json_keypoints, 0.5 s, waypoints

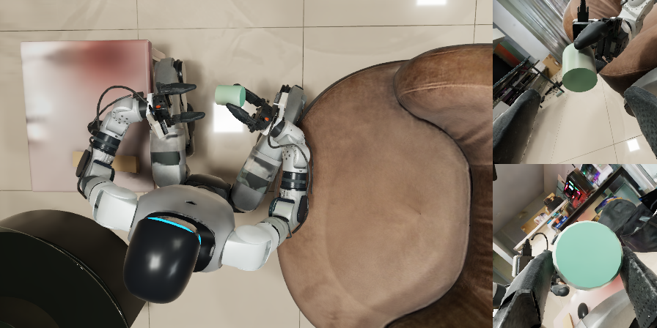R 289 -15 564, 30 92 26, 69 -2 -72, 51. L 253 73 564, 41 -91 1, -67 -31 -67, 74. Camera 286 -86 1546, -14 0 -99, 30 -95 -4
{"right": {"points": [253.1, -125.7, 533.1, 264.0, -14.4, 589.3, 313.1, -16.0, 538.5]}, "left": {"points": [203.9, 182.6, 562.3, 221.6, 58.6, 532.2, 284.3, 87.6, 595.3]}}

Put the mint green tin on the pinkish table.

{"right": {"points": [255.4, -119.6, 538.0, 276.7, -9.2, 582.8, 298.4, -9.0, 561.6]}, "left": {"points": [204.1, 183.0, 563.1, 221.8, 58.9, 532.9, 284.9, 88.3, 596.6]}}
